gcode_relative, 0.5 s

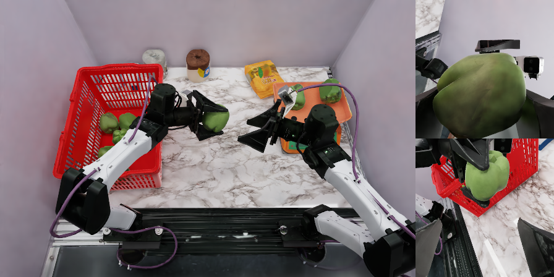R 239 -73 313, 39 92 -4, 81 -36 -45, 103. L 277 6 299, 26 -93 -27, 42 -14 90, 75. Camera -159 45 959, 49 0 -87, 0 -100 0

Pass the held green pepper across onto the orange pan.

T1 G91 G1 X0.3 Y0.2 Z-0.3 A0.0 B0.0 C0.0 S103.6
T2 G91 G1 X-0.2 Y-0.4 Z-0.2 A0.0 B0.0 C0.0 S34.8
